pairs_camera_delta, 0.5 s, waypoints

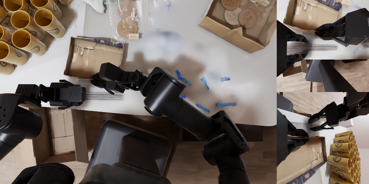R -171 -46 814, -81 -4 59, 18 -97 18, 3. L -231 15 825, 31 5 95, -3 100 -4, 31. Camera 851, 4 -3 -100

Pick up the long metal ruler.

R: position x=+96 y=+23 z=-18 rotation rx=+0.5 ry=-0.3 rz=+0.1 grip=-3 | L: position x=-40 y=-8 z=-4 rotation rx=+1.2 ry=-0.3 rz=-24.6 grip=-7
